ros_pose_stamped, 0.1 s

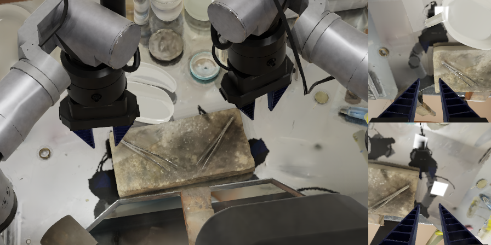R 462 -132 73, -5 -8 -99, 30 -95 6, 36. L 444 144 73, -9 5 -99, -2 -100 -5, 36. Camera 9 74 982, 44 -7 -89, -15 -99 0
right_pose: {position: {x: 0.4621, y: -0.1317, z: 0.0728}, orientation: {x: 0.987, y: 0.151, z: -0.033, w: 0.038}}
right_gripper: {position: 0.0360}
left_pose: {position: {x: 0.4442, y: 0.1437, z: 0.0726}, orientation: {x: -0.999, y: 0.009, z: 0.043, w: 0.027}}
left_gripper: {position: 0.0364}

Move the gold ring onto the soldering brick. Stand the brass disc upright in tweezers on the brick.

right_pose: {position: {x: 0.4680, y: -0.1521, z: 0.0725}, orientation: {x: 0.972, y: 0.228, z: -0.041, w: 0.048}}
right_gripper: {position: 0.0421}
left_pose: {position: {x: 0.4496, y: 0.1611, z: 0.0738}, orientation: {x: -0.995, y: 0.078, z: 0.045, w: 0.034}}
left_gripper: {position: 0.0422}
